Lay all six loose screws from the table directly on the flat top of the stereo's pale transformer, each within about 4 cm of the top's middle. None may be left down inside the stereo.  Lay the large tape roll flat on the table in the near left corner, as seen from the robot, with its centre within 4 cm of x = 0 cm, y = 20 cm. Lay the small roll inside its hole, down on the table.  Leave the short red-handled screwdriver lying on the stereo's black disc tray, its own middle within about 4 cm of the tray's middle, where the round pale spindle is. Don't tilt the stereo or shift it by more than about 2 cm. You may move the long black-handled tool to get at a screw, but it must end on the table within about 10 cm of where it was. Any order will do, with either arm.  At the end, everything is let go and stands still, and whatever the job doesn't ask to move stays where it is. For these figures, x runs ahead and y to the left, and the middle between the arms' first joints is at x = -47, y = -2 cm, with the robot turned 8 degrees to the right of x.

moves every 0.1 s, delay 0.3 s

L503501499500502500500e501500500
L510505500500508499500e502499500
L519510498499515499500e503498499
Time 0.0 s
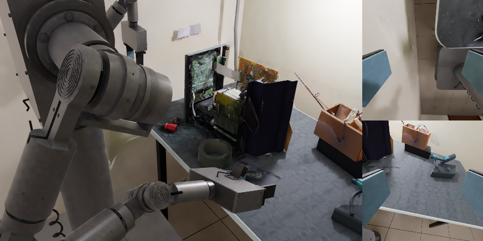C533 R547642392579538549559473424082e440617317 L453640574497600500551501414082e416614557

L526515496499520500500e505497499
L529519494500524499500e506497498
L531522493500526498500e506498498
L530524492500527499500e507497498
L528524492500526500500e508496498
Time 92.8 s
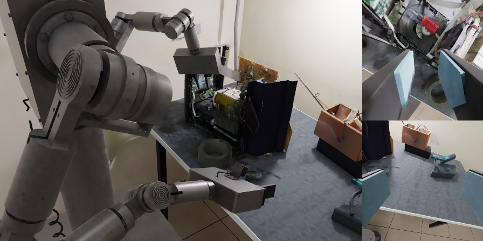C533 R547642392579538549559473424082e440617317 L522642520524595522591486461027e450586534

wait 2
L499502500500501500500e500501500
L497507500500504502500e498504501
L494514500500508504500e497507500
L491521499500511505500e495512501
L487527498500513507500e493514501
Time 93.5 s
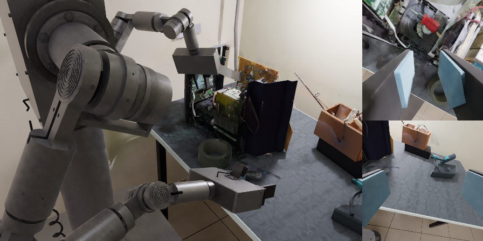C533 R547642392579538549559473424082e440617317 L522642520524595521590486459027e450587534

L484532497499516508500e492517502
L482535497499518508500e489519503
L480537496499519508500e488520502
L478537496498520508500e487521502
L476538495497520508500e486521502
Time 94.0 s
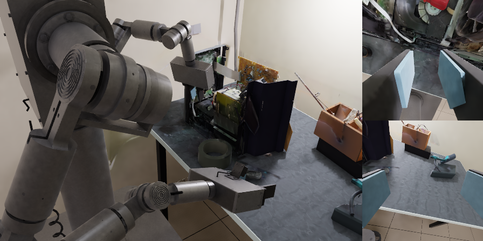C533 R547642392579538549559473424082e440617317 L516655519518597516577496436027e446593535

L475537494497520507500e485520501
L475535494497519506500e485520501
L475533494497518506500e486517500
L476529494497517506500e487515499
L479525495498515504500e489513499
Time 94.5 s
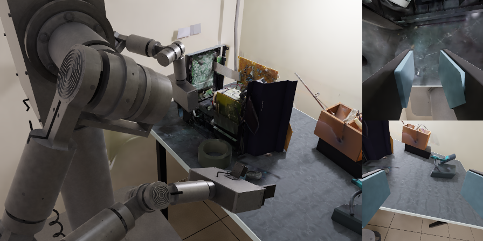C533 R547642392579538549559473424082e440617317 L503676517508599507546502411027e439604536

L483520496498512503500e490511500
L487514497498508503500e493507499
L493508498499504501500e496504500
L497503499e498502500
hold
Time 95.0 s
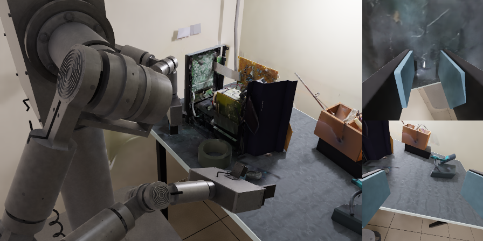C533 R547642392579538549559473424082e440617317 L492689514501600501519501402027e433611536

hold
hold
hold
L500501500500500500488
L499502500500500500488
L498502501500500501495
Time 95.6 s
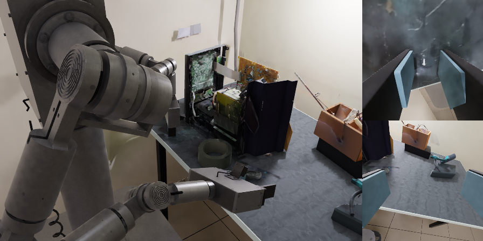C533 R547642392579538549559473424082e440617317 L491690514500600500517500401027e432613536

L499502501e495508488
L500501500e494510487
L498503497
L499502500
L499502500
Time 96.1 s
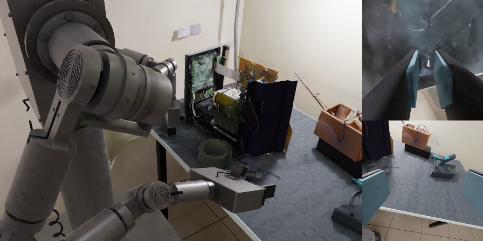C533 R547642392579538549559473424082e440617317 L491691514500600501517501401016e431614534

L499502501
L500502501e497504494
L500503500e497505493
L499502498
L499501500
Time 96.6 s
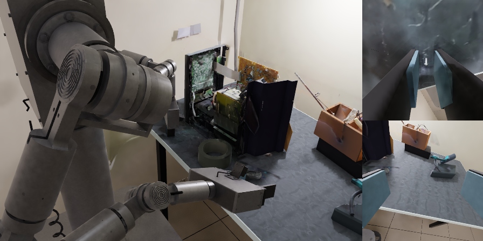C533 R547642392579538549559473424082e440617317 L490692515500600500517500401015e430615532

L500502500
hold
L500501500
L500502500
hold
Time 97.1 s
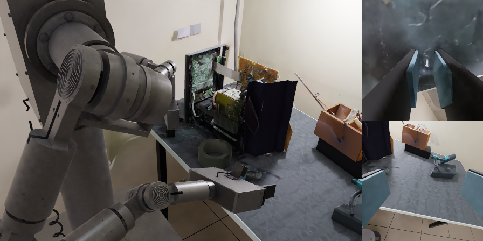C533 R547642392579538549559473424082e440617317 L490693514500600500517500401015e430616531

L500501500
L500502500
L500500500
L500500500
L500500500
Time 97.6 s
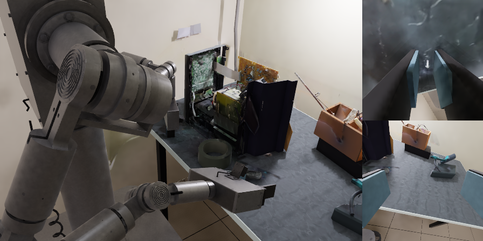C533 R547642392579538549559473424082e440617317 L490693514499600500517500401015e430616531

L499499500
hold
hold
L501500500500500500490
L501501500500500500490
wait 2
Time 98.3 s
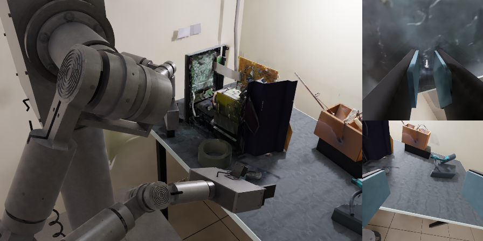C533 R547642392579538549559473424082e440617317 L490693514500600500517500401011e429616531

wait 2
L500495500500500500496
L500490500
L501488500
L501487500500500499508
L501492500
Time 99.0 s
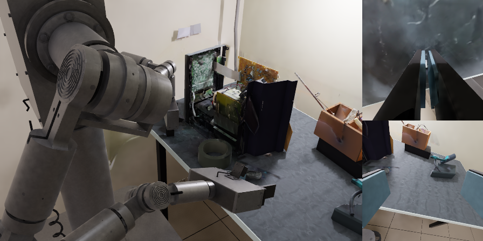C533 R547642392579538549559473424082e440617317 L490692514499600500517500401003e429616531

hold
hold
hold
hold
L509490497500501497500
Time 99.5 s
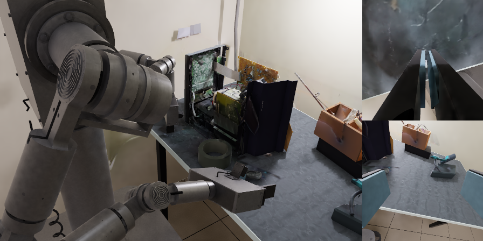C533 R547642392579538549559473424082e440617317 L490688514500600500517500401003e429616532

L517479495500502495500
L524469493500504492500
L530462492500504489500
L531460492501504489500
L531460491501504489500
L531459490500504488500
L531459491501505489500
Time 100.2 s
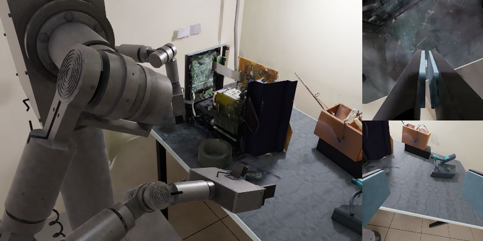C533 R547642392579538549559473424082e440617317 L501674511514599500511498401003e432613532

L531459492501505489500
L532459492500504489500
L532462494501504489500
L533462496501504488500
L528472499500504490500
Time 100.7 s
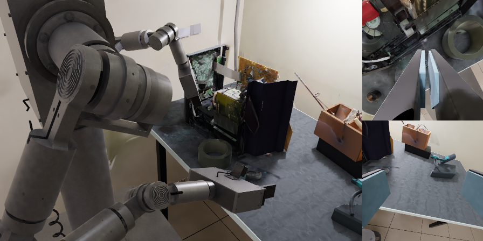C533 R547642392579538549559473424082e440617317 L520649505536593498502497400003e439605531

L523481502501503493500
L516489504501502495500
L512493504500501496500e502493509
L510497506500501497500e502494509
L511498508501501497500
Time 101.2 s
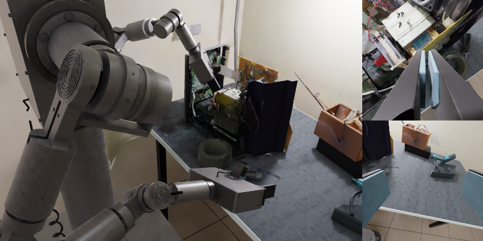C533 R547642392579538549559473424082e440617317 L533636504551586496495498400003e444599532

L510499507500501497500
L509500508500501497500
L509501509501501498500
L510501508501501498500
L510502508500501497500
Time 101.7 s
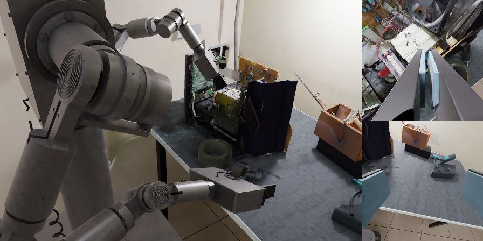C533 R547642392579538549559473424082e440617317 L539635507556583495493499400003e444597535

L509503508500501497500
L509505507
L509507505500501499500
L507509503
L505511501
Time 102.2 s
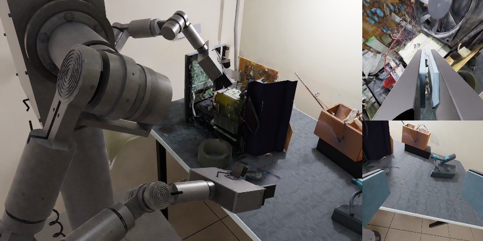C533 R547642392579538549559473424082e440617317 L545636512560580495491500400003e444596536

L503509500
L501507500
L501504500500500499514
L500501500500500500508
hold
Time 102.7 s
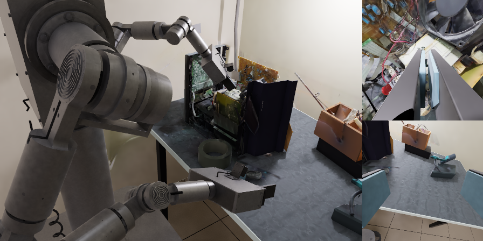C533 R547642392579538549559473424082e440617317 L548640513561579494490500400003e444596536

hold
hold
hold
hold
hold
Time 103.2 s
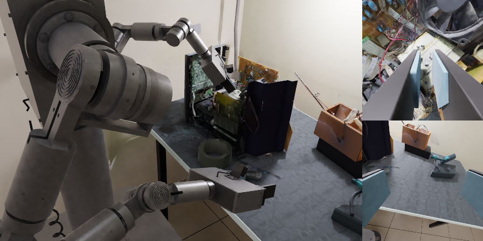C533 R547642392579538549559473424082e440617317 L548641513561579494490500400012e444597536

hold
L499490497500501499500
L499479495
L495473479499504495535
L491470464497508492535
L488472458497510492520
L488472458498509492500
L489476463498508493500
L491480470498507494500
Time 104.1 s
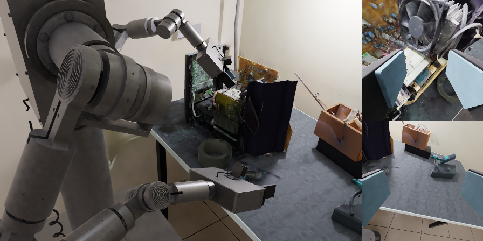C533 R547642392579538549559473424082e440617317 L544626500568572485480498402046e443598536

L495491485499503497500
L499499497
hold
hold
hold
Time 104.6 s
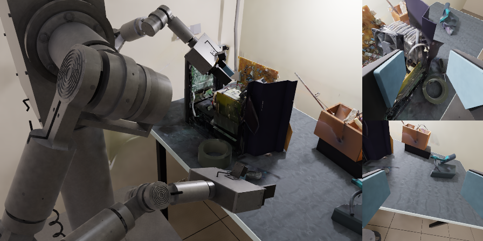C533 R547642392579538549559473424082e440617317 L540618487572566477471498404047e441602534

L500512496500501501500e498504497
L500544485501505503500e492516487
L494580473502508505500e484528476
L483601462503510506500e477534468
L472604456503512506500e475532466
L467587458502512505500e477525470
L475554472502508504500e485514480
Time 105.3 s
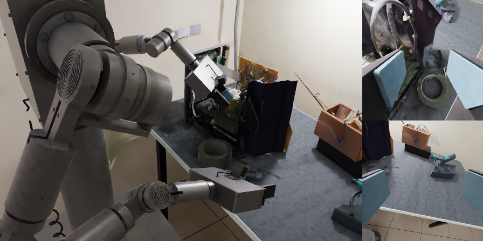C533 R547642392579538549559473424082e440617317 L539642479567569473462499407047e437609527

L489521489501502502500e495505492
L498502497
hold
hold
hold
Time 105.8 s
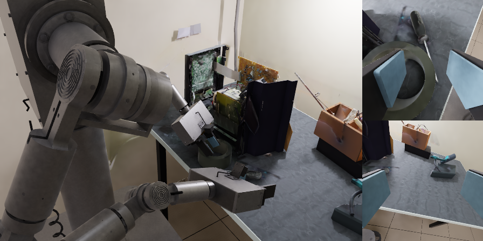C533 R547642392579538549559473424082e440617317 L528673464558575467450500413047e428619516

hold
L500505500
L499510499
L499511499
L499511499
L500511500e497502492
L500511500e498502493
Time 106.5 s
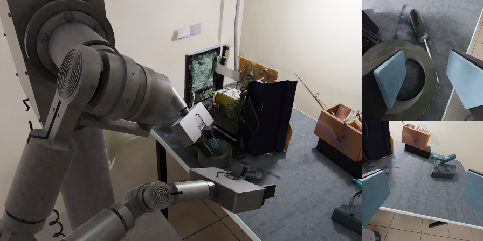C533 R547642392579538549559473424082e440617317 L528675464558574467450500414047e428619516

L499511499
L499511500
L500510500
L500511500
L500506500500500500460
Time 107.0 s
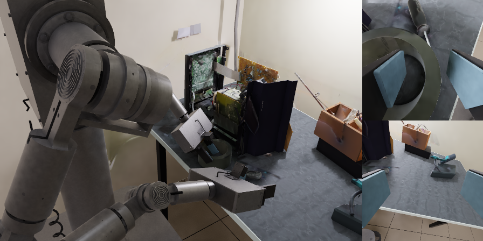C533 R547642392579538549559473424082e440617317 L528682464558574467450500413047e428619514

L500501501500500500460
L500500500500500500476
L500500500500501500484
L500500500500501500484
L501499500500500500484
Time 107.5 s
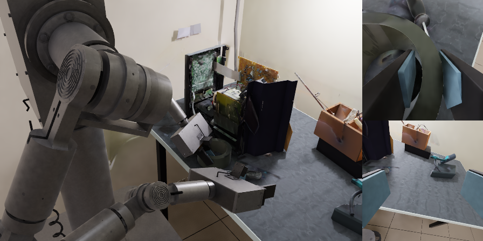C533 R547642392579538549559473424082e440617317 L527685464558575467450500413023e428619514

hold
L500500500
hold
hold
L500488500
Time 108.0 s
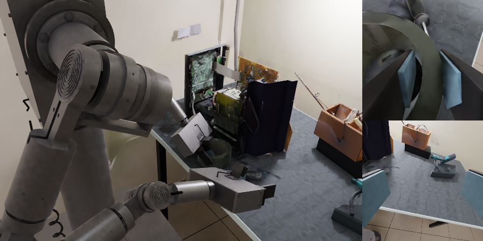C533 R547642392579538549559473424082e440617317 L527686464557575466450499414023e428619514

L500475500
L488468507497495500490
L476465514493489500490e465526502
L468471517491487501490e458528496
L465474518490485502490
L464475520490485502490
L463476519490485501490
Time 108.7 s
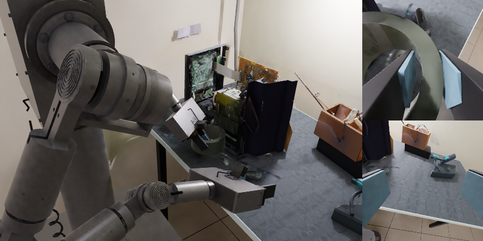C533 R547642392579538549559473424082e440617317 L521670469561573468459494409023e419625517

L468478516492487501490
L473482513493490502490
L486490507496495501490
L497498501
hold
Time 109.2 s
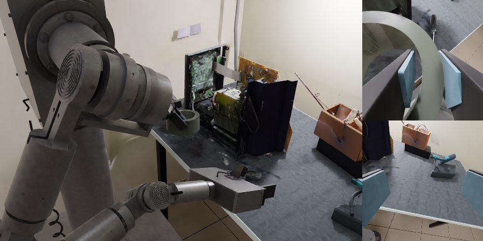C533 R547642392579538549559473424082e440617317 L502657480566570474486477404023e400634514

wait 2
L499508513501496501490e496501503
L496525548505485504490e489503511
L489541587509473507490e482504520
L480543611512468507490e478504525
L472535614514469505490e477503526
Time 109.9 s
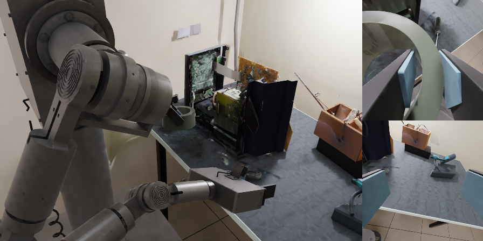C533 R547642392579538549559473424082e440617317 L500658487567571480496477403023e397635515

L471522597513474502490e479501523
L480510560508484500490e486500515
L492503522503494500490e495500505
L498501503
hold
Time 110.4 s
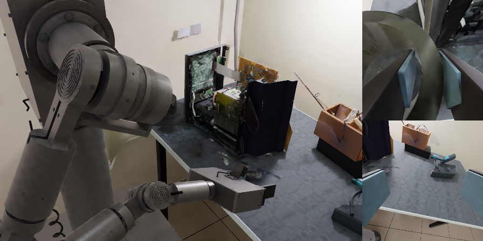C533 R547642392579538549559473424082e440617317 L490675540559575530548498412023e387637527

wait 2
L500505500
L500510501
L500513501
L500512500
L499512500
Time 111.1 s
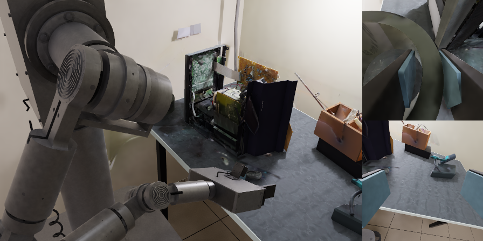C533 R547642392579538549559473424082e440617317 L489677543558574533550499413023e385637528

L499512500
L500510500
L500508500
L499504500500500500515
L499501500500500500515
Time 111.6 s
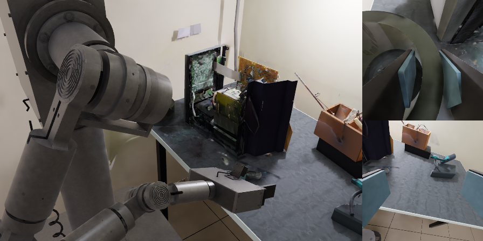C533 R547642392579538549559473424082e440617317 L489683543558574533550500413023e384637527

L500500500500500500506
hold
hold
hold
hold
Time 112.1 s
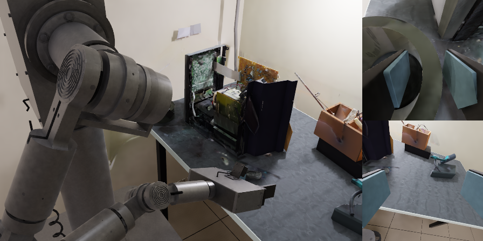C533 R547642392579538549559473424082e440617317 L489685543558574533550500413037e384637527

hold
L500489501
L500478500
L495465499
L490456499
L483455498500500499523
L476457497500500499523
L479465497499501500509
